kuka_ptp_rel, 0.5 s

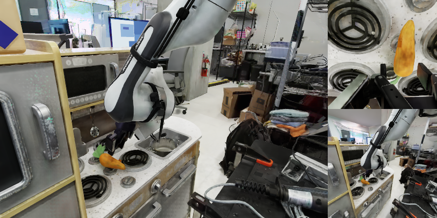R joints 1 58 6 -97 20 177 -31, 721 73 90, 37 13 -92, -26 96 3, 50. Camera 223 403 474, 60 -71 -36, -76 -65 3

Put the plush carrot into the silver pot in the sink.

PTP_REL {A1 2.61, A2 5.21, A3 -2.50, A4 6.20, A5 -0.12, A6 -1.82, A7 1.51}
GRIP(61.8)
